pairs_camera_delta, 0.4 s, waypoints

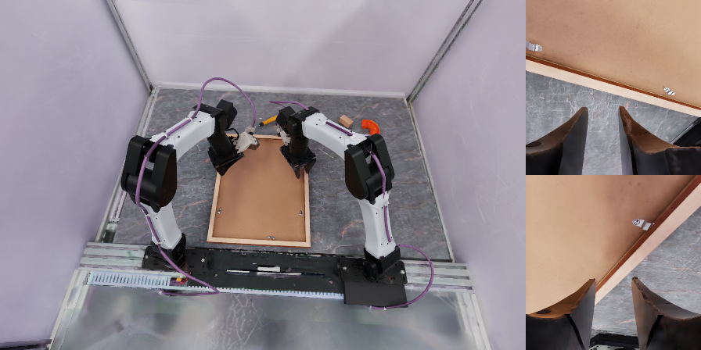R 136 -12 980, 4 47 88, 89 -42 18, 34. L -139 -21 940, 19 51 84, 39 75 -54, 28. Camera 910, 1 -48 -88

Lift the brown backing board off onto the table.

R: position x=+1 y=-20 z=+8 rotation rx=-2.3 ry=-19.7 rz=-32.4 grip=+1 | L: position x=+1 y=+72 z=-39 rotation rx=+7.9 ry=+34.2 rz=+9.9 grip=+12
